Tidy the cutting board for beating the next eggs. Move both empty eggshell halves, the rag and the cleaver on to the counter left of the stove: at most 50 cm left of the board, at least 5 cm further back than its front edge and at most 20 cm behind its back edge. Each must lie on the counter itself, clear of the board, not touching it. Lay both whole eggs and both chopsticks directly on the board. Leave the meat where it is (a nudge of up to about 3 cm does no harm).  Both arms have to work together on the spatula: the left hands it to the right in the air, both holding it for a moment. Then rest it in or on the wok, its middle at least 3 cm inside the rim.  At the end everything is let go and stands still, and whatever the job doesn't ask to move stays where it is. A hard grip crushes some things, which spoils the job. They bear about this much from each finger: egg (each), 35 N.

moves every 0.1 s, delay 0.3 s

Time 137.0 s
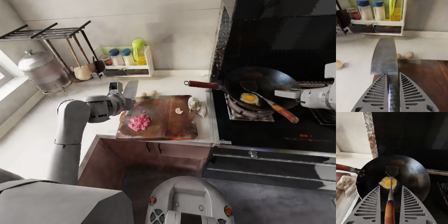C550 R608604355497562579600500503053e618574213 L433635387499567574600500501029e407593251 E509550

L459501511500501501490
L460502511
L459504511500501502490
L460507511
L460508511500501501490
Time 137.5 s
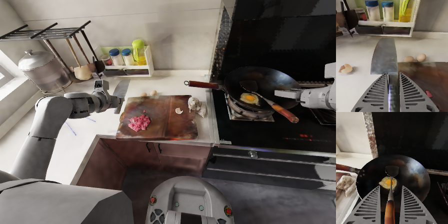C550 R608604355497562579600500503053e618574213 L416636392502567574600499498029e393580251 E509550

L463514510
L464518510500501501490
L472525507
L475526507
L485515505
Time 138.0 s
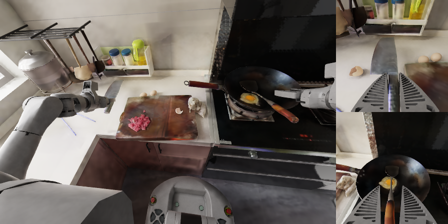C550 R608604355497562579600500503053e618574213 L400641398504567574600499495029e387572253 E509550

L489512504
L493515503
L493517501499499501490
L494512502
L495508503
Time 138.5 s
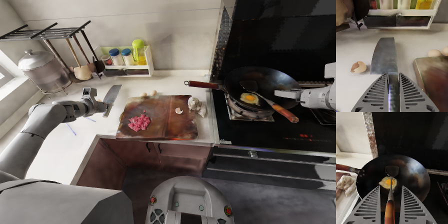C550 R608604354497562579600500503053e618574213 L394651399504568574600500494029e386570256 E509550

L495507502
L496506502
L496505502
L496505502
L496504502
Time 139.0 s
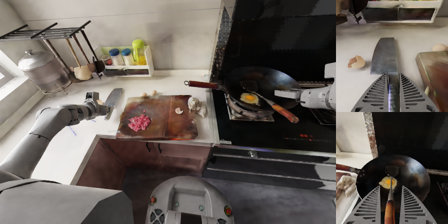C550 R608604354497562579600500503053e618574213 L393658399504569573600500495029e388572257 E509550

L496504501
L497503501
L497502501501500501521
L497501501500500501521
L496501500500500500520
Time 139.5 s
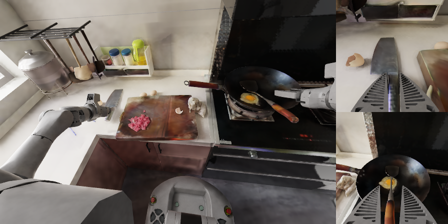C550 R608604354497562579600500503053e618574213 L392661400504569573600500495029e388573258 E509550

L496501499
L496501498
L496501499
L496501499
L497500499
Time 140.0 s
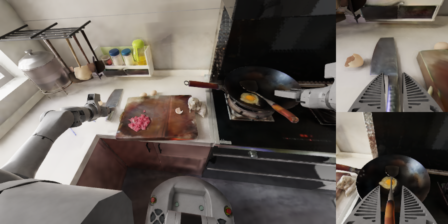C550 R608604354497562579600500503053e618574213 L393662400504568573600500495048e388573258 E509550

hold
hold
hold
hold
L495482494501500500500
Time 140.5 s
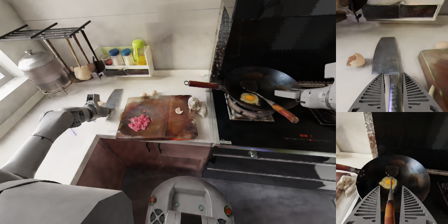C550 R608604354497562579600500503053e618574213 L392662400503568573600500495048e388573257 E509550

L491465488502499500500
L488475487502492501500
L485492488501486501500
L482500492501483499495
L477500496501483499495
L475500498502483500495
L474499500502482500500
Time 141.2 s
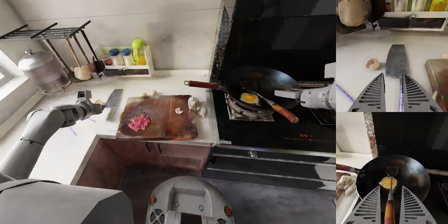C550 R608604354497562579600500503053e618574213 L383650397491565576600503509047e388574251 E509550

L474500500502482499500
L474499501503482499500
L474501501503482500495
L473500501502482500495
L473501501502483500495
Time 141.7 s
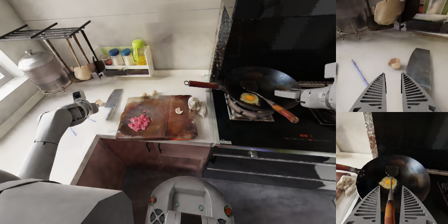C550 R608604354497562579600500503053e618574213 L367650395467562571592504540041e396584252 E509550

L471501502503484500500
L472503501503483500500
L474505501502483500500e522510527
L487504503502490500500e518508519
L492505503502490499495
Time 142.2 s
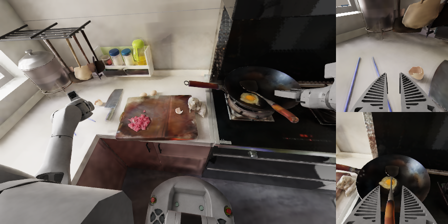C550 R608604354497562579600500503053e618574213 L351650394445559559575503566033e404590260 E509550

L488507500502488500495
L489507501502489500500
L496504503501494499500
L497504502501495499500
L496505501501495500500e513503513
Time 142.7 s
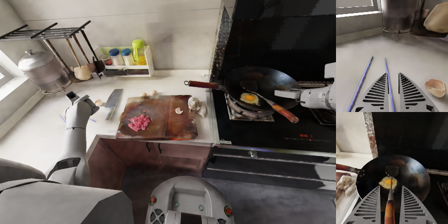C550 R608604354497562579600500503053e618574213 L341653394432556547559502581027e412593269 E509550

L497506500500495500500e515503513
L502507503501496499500
L500505503501496499500
L498505501501496499500
L497504500501496500500
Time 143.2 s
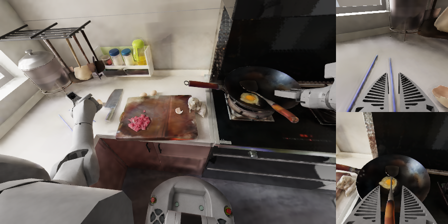C550 R608604354497562579600500503053e618574213 L338655394428556541551502586027e416593275 E509550

L497504500500496500500
L500502501e508500508
L502500502e507502504
L506503502
L504501502
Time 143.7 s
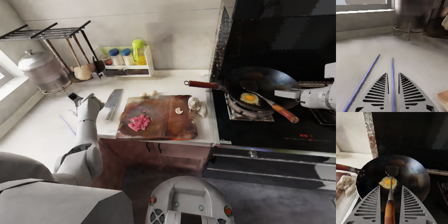C550 R608604354497562579600500503053e618574213 L335657393425555537545501589027e418592279 E509550

L502500502
L502500501
hold
hold
hold
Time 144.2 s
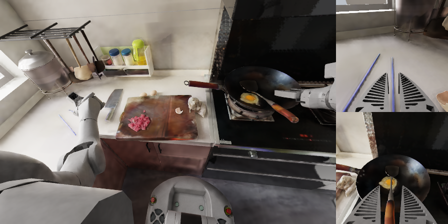C550 R608604354497562579600500503053e618574213 L336657394425555537545501589027e419593280 E509550

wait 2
L500502500
L500505499
L501506499
L500506499
L500506499
L500506499e507503500
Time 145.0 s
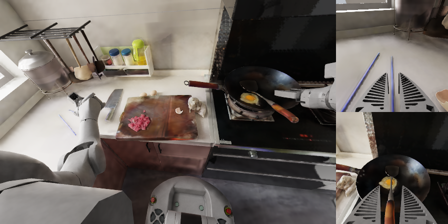C550 R608604354497562579600500503053e618574213 L336658394426556537545501589027e419593280 E509550

L501506499e508504500
L503507500
L501506499
L499505498
L499504499
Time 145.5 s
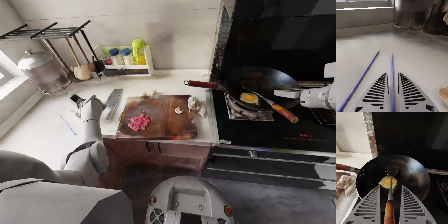C550 R608604354497562579600500503053e618574213 L337661393426556537545501589027e421594280 E509550

L500504498
L502504498
L501503499
L501504498
L502504498
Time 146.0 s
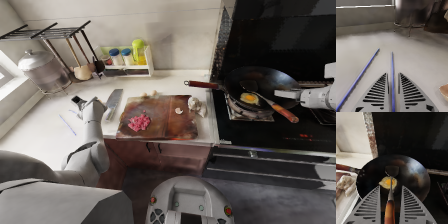C550 R608604354497562579600500503053e618574213 L337663393426556537545501589027e422594281 E509550

L502504498e507503499
L502504498e507503499
L500500500
L500500500
hold
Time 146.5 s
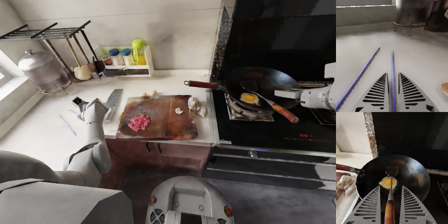C550 R608604354497562579600500503053e618574213 L338664392425555537545501589027e423594280 E509550

hold
L501501500
L501502499
L501502499500500500473
L501502499500500500473
L500502499500500500492
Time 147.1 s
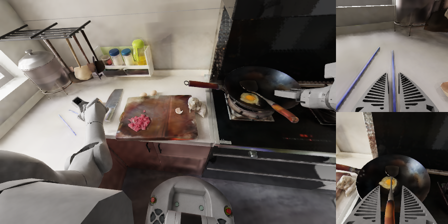C550 R608604354497562579600500503053e618574213 L338664392425555537545501589027e424595280 E509550

hold
hold
hold
L501487499
L502473499
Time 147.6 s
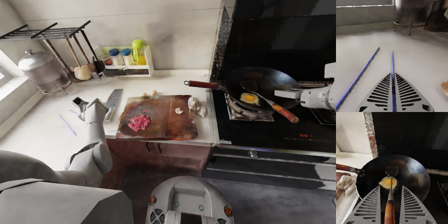C550 R608604354497562579600500503053e618574213 L338665392425555537545501589004e424595280 E509550

L502457499
L502450498
L501467500e508503500
L500488501e508502502
L503498502
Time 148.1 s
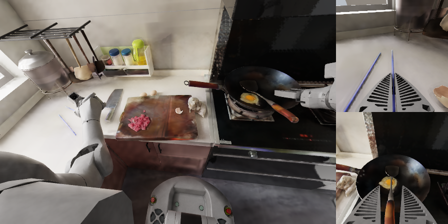C550 R608604354497562579600500503053e618574213 L339653391425556537545501589004e424596278 E509551

L500496501
L498496500
L498496500
L499497501
L499498501
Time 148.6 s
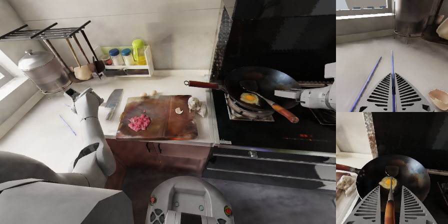C550 R608604354497562579600500503053e618574213 L340648391426556537545501589004e426597278 E509551

hold
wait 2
L512494499500501500497
L525489498500502500497
L534491498500507500497
L537496498500511500497
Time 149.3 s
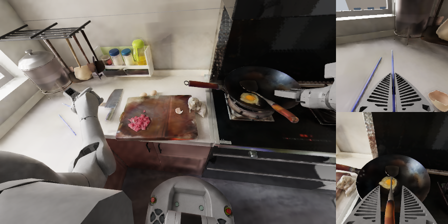C550 R608604354497562579600500503053e618574213 L340647392425555537545501589004e427597277 E509551

L538500496499511500497e518512477
L538502496499509499497e521511481
L539503497500508499497
L538502497500508500497
L537503495499507500497
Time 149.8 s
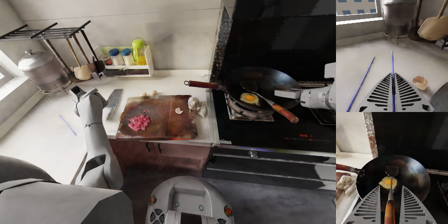C550 R608604354497562579600500503053e618574213 L355642391431555547557501582004e433602269 E509551

L537503496499506499497
L537503497499507499497
L536503497500509500497
L537503496500510500497
L537504495499510499497
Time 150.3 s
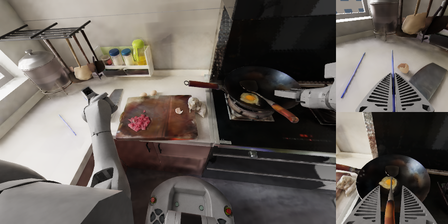C550 R608604354497562579600500503053e618574213 L374642390437555555567501575004e438605261 E509551

L538504497499510499497
L538503497500510500497
L538503497500510500497
L536503496500510499497
L536502497500510499497
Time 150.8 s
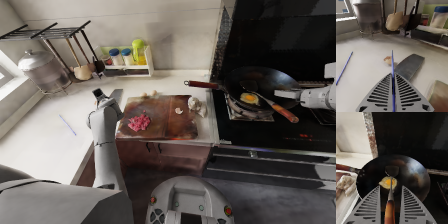C550 R608604354497562579600500503053e618574213 L392642390447555565578501562004e439606252 E509551

L537502497499510500497
L537502497499510500497
L537502497500510500497
L537502497500510500497
L536501497500510500497
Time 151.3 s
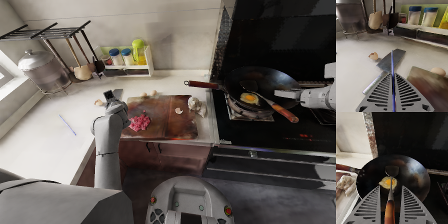C550 R608604355497562579600500503053e618574213 L410643389459555573588501548004e438606245 E509551

L536501498500510499497
L537502497499510499497
L538502497499510500497
L538501497500510500497
L537501497500510500497
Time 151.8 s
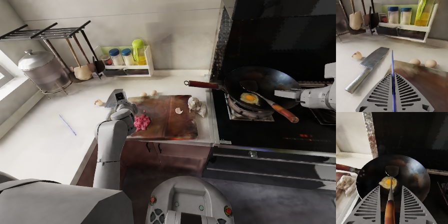C550 R608604355497562579600500503053e618574213 L428643388472555579595501532004e435605240 E509551

L536501497500509500497
L536501497500508500497
L536501497500508500497
L535502497500508500497
L534503497500508500497
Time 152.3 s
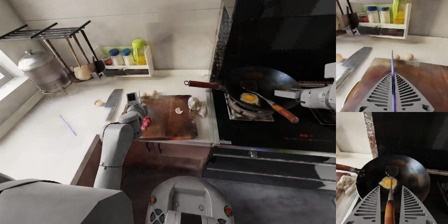C550 R608604355497562579600500503053e618574213 L447643387486556582599501516004e432604239 E509551

L534505496500509500497
L532508495500510500497
L519507496500507500497
L513510495500505500497
L515513494500505500497
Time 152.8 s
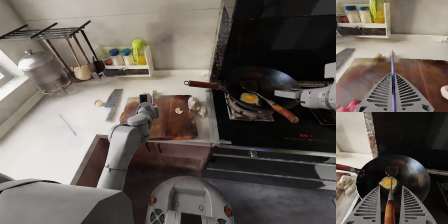C550 R608604355497562579600500503053e618574213 L465645385499556583600500501004e430604240 E509551

L514515493500505500497
L510511495500503500497
L505510495e502500495
L503510496
L503510495
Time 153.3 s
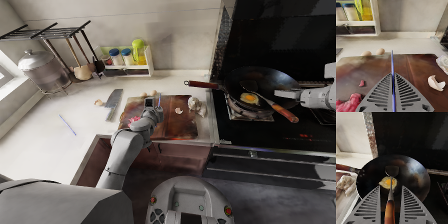C550 R608604355497562579600500503053e618574213 L472649383506555583600500492004e427603239 E509551

L503508496
L502507496
L502507496
L503508496
L503507497
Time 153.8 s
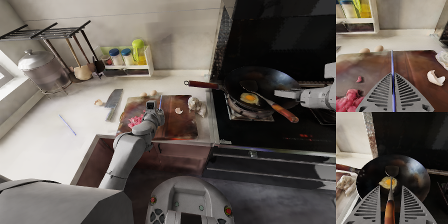C550 R608604355497562579600500503053e618574213 L473653382507555583600501492004e427603237 E509551

L502504498500501500522
L501502499500501500522
L500502499500500500517
L500502499
hold
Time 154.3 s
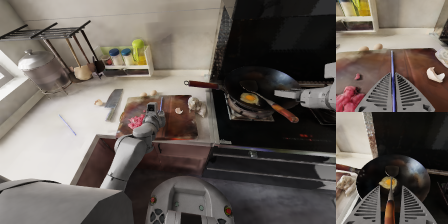C550 R608604355497562579600500503053e618574213 L474655381507555583600500491015e427603236 E509551

hold
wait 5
L506484494499501500505
L511468488499502500505
L521469489498504500512
L528481492496505500511
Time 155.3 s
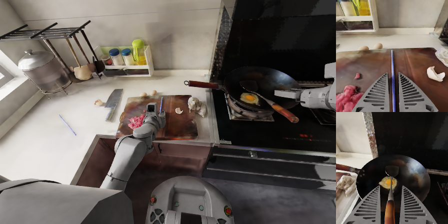C550 R608604355497562579600500503053e618574213 L473655380507555583600501491025e427603237 E509551

L531486496496505500514
L532487499497504500510
L530489499498504500515
L526490500498504499511
L520492500498503499506
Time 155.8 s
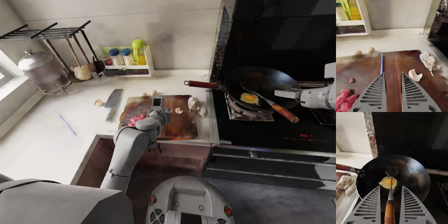C550 R608604355497562579600500503053e618574213 L484645376511560579599502485043e431604240 E509551

L513494500
L512495500499502500510
L512496499499502500510
L512495499499502499506e500500509
L510497499e498500508
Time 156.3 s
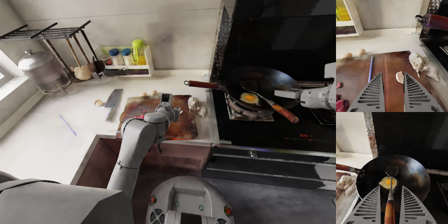C550 R608604355497562579600500503053e618574213 L494642375515563577598501480057e437606246 E509551

L506497500500502501500
L506498500
L507498499499502500500
L508499499
L507499499
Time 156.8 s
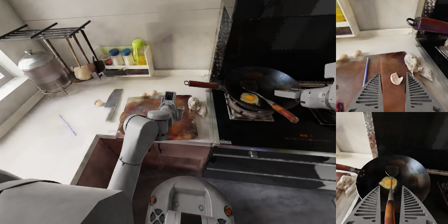C550 R608604355497562579600500503053e618574213 L498641375516563576598501478064e437606249 E509551

L504499499
Le497499505
Le497499505
hold
hold
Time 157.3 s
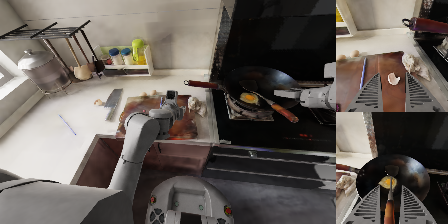C550 R608604355497562579600500503053e618574213 L500641375517564575597501477064e438606250 E509551

hold
hold
hold
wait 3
L501512504
L502523508
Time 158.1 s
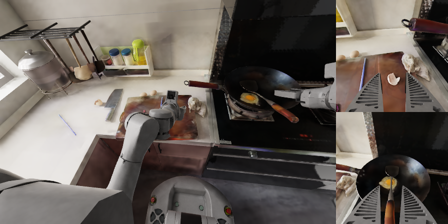C550 R608604355497562579600500503053e618574213 L500640375517564575597501477064e437606251 E509551

L503527509
L501526509
L501521508
L500517507
L500508504500501500495e495498505
